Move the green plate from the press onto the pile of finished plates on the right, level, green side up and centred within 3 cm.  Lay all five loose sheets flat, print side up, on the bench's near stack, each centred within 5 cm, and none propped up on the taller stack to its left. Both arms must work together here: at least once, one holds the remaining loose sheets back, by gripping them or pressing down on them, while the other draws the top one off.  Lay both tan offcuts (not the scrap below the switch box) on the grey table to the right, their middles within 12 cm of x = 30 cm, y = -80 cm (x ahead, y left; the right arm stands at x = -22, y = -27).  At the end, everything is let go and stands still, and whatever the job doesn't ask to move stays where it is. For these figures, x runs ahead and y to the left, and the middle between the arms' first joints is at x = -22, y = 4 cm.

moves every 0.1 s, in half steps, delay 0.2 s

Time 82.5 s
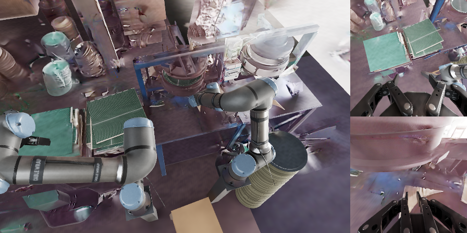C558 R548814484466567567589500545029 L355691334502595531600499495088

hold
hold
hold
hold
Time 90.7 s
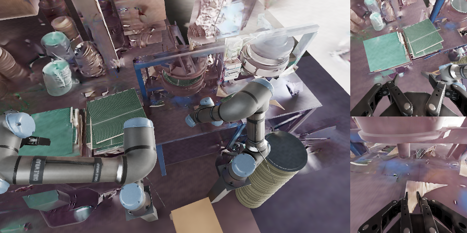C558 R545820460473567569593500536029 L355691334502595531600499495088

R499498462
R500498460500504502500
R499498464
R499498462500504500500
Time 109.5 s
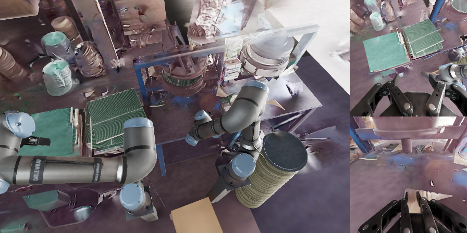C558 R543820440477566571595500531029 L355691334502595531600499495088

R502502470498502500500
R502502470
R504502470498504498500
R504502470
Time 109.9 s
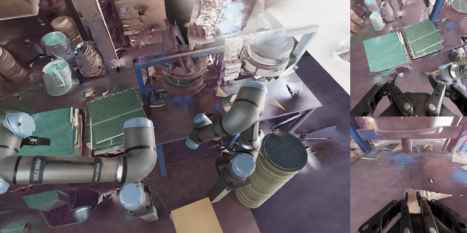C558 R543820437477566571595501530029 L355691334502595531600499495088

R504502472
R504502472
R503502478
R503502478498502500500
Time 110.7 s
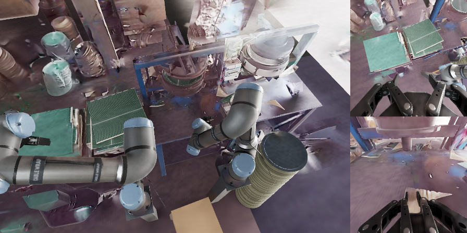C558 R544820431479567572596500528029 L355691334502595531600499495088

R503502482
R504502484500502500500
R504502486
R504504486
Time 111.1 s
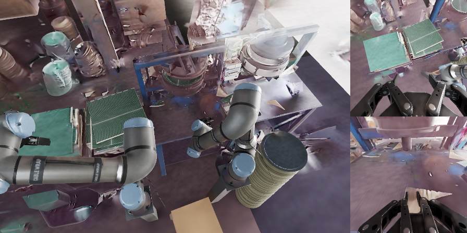C558 R544820430479566572596500527029 L355691334502595531600499495088

R504504488
R504504488498502498500
R504504488
R503504490
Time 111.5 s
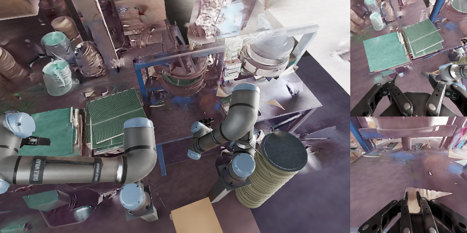C558 R544820428480566572596501527029 L355691334502595531600499495088

R503504492
R503502492
R505502493
R505502491
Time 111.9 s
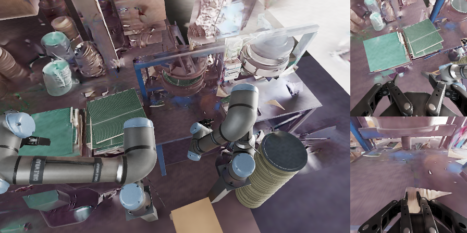C558 R543820427480567572597500526029 L355691334502595531600499495088

R505502491
R503502490
R503502490
R503502492
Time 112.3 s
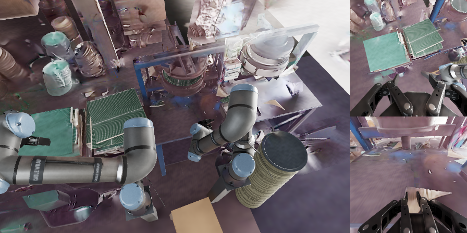C558 R544820426481567572597500526029 L355691334502595531600499495088

R503502494
R503502494
R503502496
R502502498
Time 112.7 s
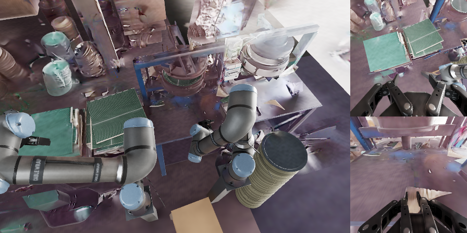C558 R544820426481567572597500526029 L355691334502595531600499495088

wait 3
R502498500
R502492500
R500468500500502498500
R500446500502500498500
R492440501516494490500
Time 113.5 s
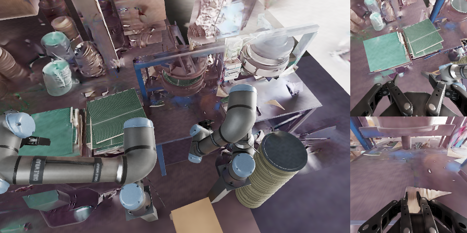C558 R544819425481567572597499526029 L355691334502595531600499495088

R486442502527486484500
R480452501538480475500
R478460501545476470500
R476466501549474467500
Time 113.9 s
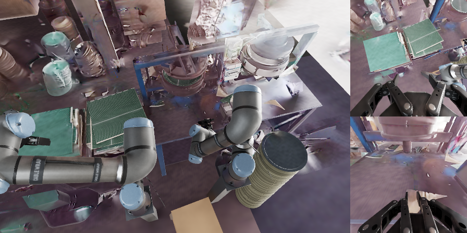C558 R543813425482563576596493529029 L355691334502595531600499495088

R476470501551472465500
R476472501551472465500
R474472498551472465500
R474472498551472465500
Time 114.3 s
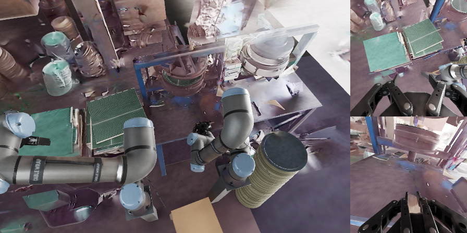C558 R540808425480547586589471536029 L355691334502595531600499495088

R474472498551472465500
R476472499551472465500
R476472499553472465500
R476474499551474465500
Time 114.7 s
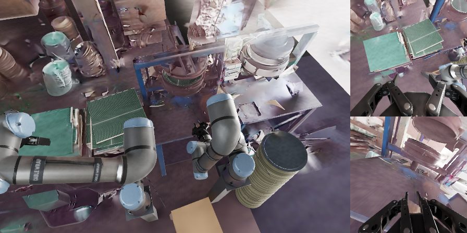C558 R537805425475531592578451538029 L355691334502595531600499495088

R476474499551474465500
R480478497545478468500
R482480497538482473500
R488484498527488482500
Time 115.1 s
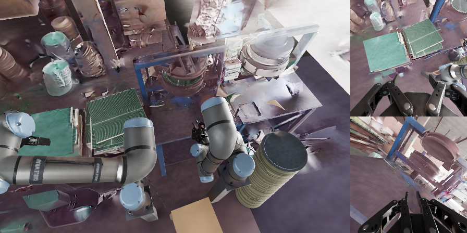C558 R534802425468517593567434535029 L355691334502595531600499495088

R492488499518492488500
R496492501509496495500
R498494502
hold
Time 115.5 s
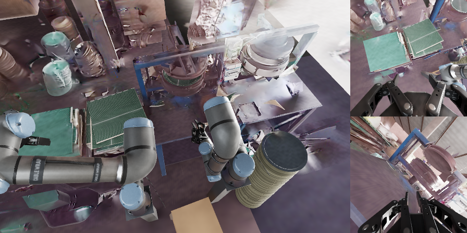C558 R533801425465510593560426530029 L355691334502595531600499495088

hold
hold
hold
R498500500502502498500
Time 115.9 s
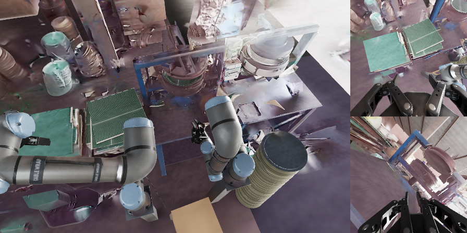C558 R533800425464509593560426530029 L355691334502595531600499495088

R497498495507504495500
R491494491514506490500
R486492482521510483500
R484490473525514477500
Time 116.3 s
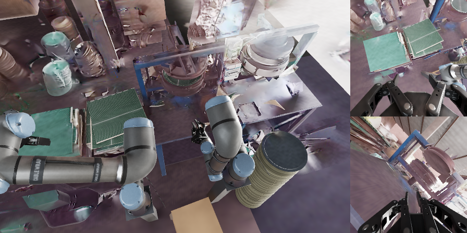C558 R532800425465508593559425528029 L355691334502595531600499495088

R483492461529520470500
R487498450531526464500
R495508437530532460500
R505520424527536455500
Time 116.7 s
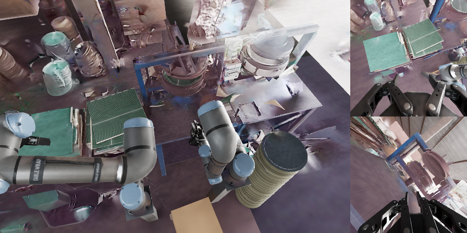C558 R530799421472500596553417516029 L355691334502595531600499495088

R517534411521538452500
R526550403513540449500
R537562396505542448500
R543574393499540447500
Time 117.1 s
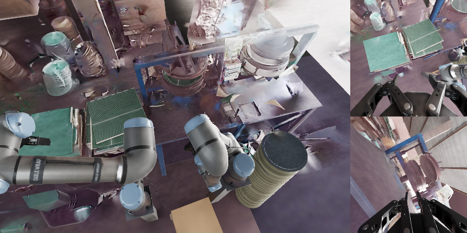C558 R532802411488493599535406498029 L355691334502595531600499495088

R549580394493538451500
R551582398489534452500
R549578408488530458500
R543568423487524464500
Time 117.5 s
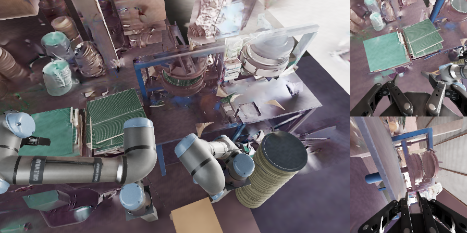C558 R537811398503496600514401496029 L355691334502595531600499495088

R532552442490518474500
R521534463492510483500
R513520478497506490500
R506510489
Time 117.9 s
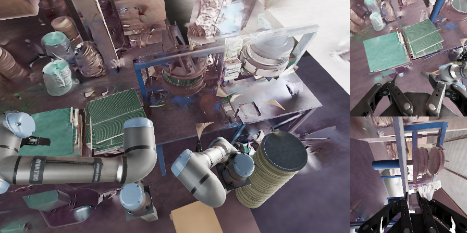C558 R541817391511500599502400500029 L355691334502595531600499495088

R503504494
hold
hold
hold
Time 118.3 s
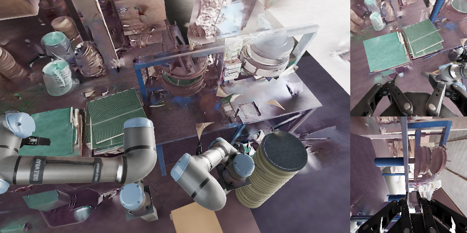C558 R542818390513500599500400500029 L355691334502595531600499495088

hold
hold
hold
hold
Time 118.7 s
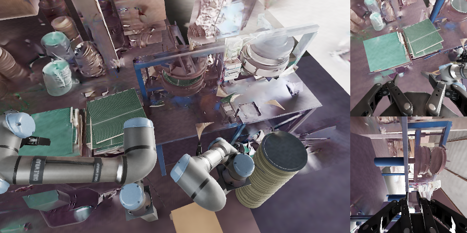C558 R542818389512499599500400499029 L355691334502595531600499495088

R501504508
R500510514
R501514524
R502516531
R503514535
R505512539
R504508541
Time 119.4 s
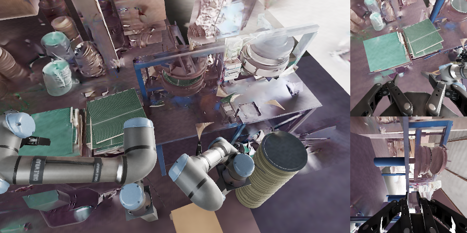C558 R542820393512499599500400499029 L355691334502595531600499495088

R506506543
R506504543
R506504543
R506502541
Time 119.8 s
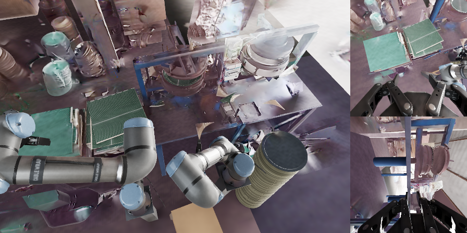C558 R542821397512499599500400500029 L355691334502595531600499495088

R507502539
R506502529498498500486
R503500519498498500486
R503500510500500500472
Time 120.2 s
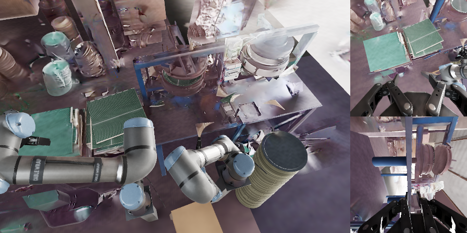C558 R543821402512500599500400500029 L355691334502595531600499495088

R501500506500500500472
R502500502500500500482
R502500502500500500486
R502478502
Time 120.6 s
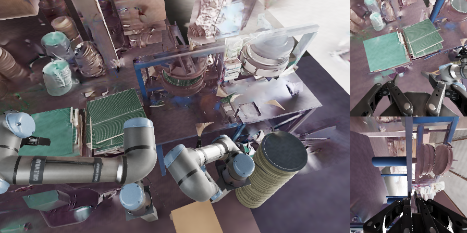C558 R543821403512500599500400500004 L355691334502595531600499495088

R502456502
R506428527500496500500
R509408552500492502500
R516394587500486500498
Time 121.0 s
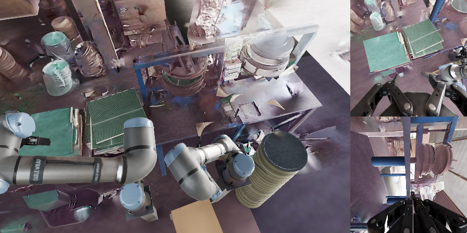C558 R543817404511500599500400500002 L355691334502595531600499495088

R522386614500482502498
R529382633500480500498
R525410607500484500498
R528410613500482500498
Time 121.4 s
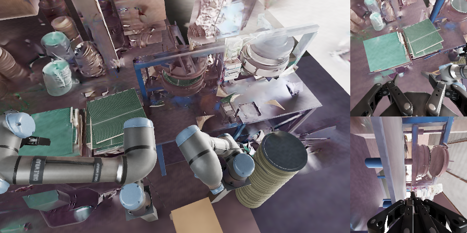C558 R545805415506500600500400500002 L355691334502595531600499495088

R536406614498482500498
R545394624498480500498
R565382622496480499498
R557406593498484500498
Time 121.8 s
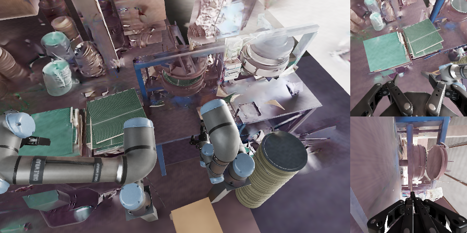C558 R548794429498500600500400500002 L355691334502595531600499495088

R569402585496484501498
R589400573494486501498
R607390570494484501498
R629384559492486501498
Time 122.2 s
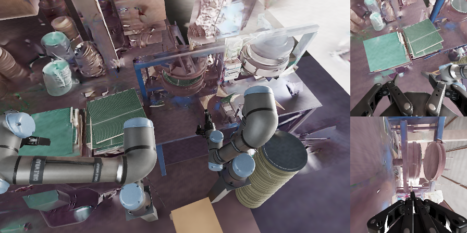C558 R557780442490501599499400501002 L355691334502595531600499495088

R606408539494490501499
R617408531494490501498
R624406524494490499499
R640398524492490499498
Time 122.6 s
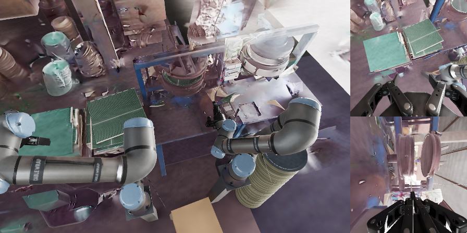C558 R571768449485505599499400504002 L355691334502595531600499495088

R613418516494492499499
R619414515494492499498
R625410516494492499499
R639400520492490499499
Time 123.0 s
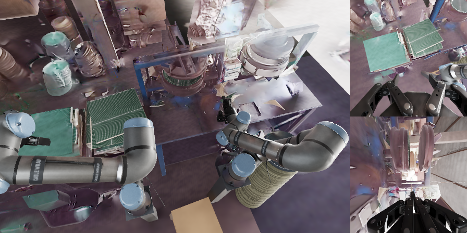C558 R584759451482507598498400507002 L355691334502595531600499495088

R611418516494492499498
R619416517494492499498
R603428515494494499498
R595434514494494499499
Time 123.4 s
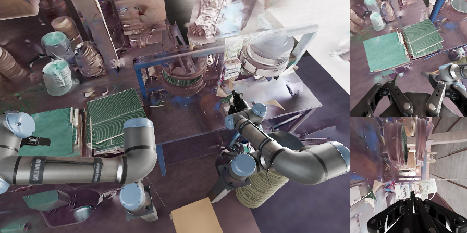C558 R600748454478511597497401510002 L355691334502595531600499495088

R569452510
R546468505
R526482502
R514490502
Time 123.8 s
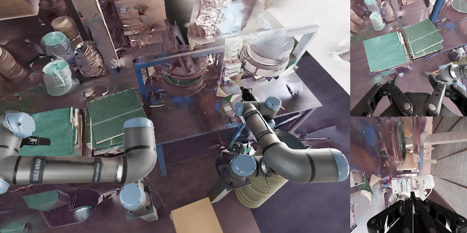C558 R609741455476513596497401512002 L355691334502595531600499495088

R506494501
R504496501
hold
hold
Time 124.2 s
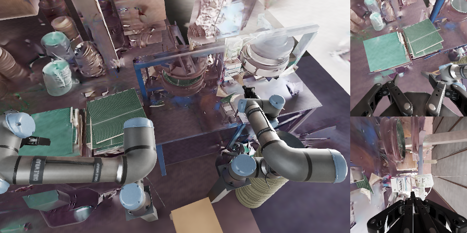C558 R611740455476513596497401513002 L355691334502595531600499495088

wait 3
R505508507
R527528524496506497498
R560558549493512495498
R600596575487518492498
